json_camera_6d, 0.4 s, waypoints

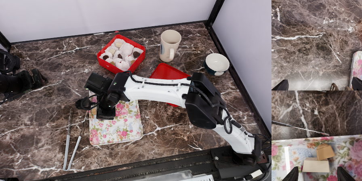R -146 92 734, -42 47 78, -8 -87 48, 58. L -388 -17 665, 13 2 99, 91 -40 -11, 95. Camera 716, 0 -48 -88
{"right": {"position": [-0.146, 0.092, 0.734], "rotation": [-0.906, -0.135, -0.401, -0.082, -0.874, 0.480], "gripper": 0.058}, "left": {"position": [-0.388, -0.017, 0.665], "rotation": [-0.394, -0.917, 0.067, 0.910, -0.399, -0.114], "gripper": 0.095}}

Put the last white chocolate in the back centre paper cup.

{"right": {"position": [-0.154, 0.095, 0.735], "rotation": [-0.895, -0.136, -0.424, -0.091, -0.876, 0.473], "gripper": 0.059}, "left": {"position": [-0.388, -0.018, 0.665], "rotation": [-0.394, -0.917, 0.067, 0.910, -0.399, -0.114], "gripper": 0.095}}
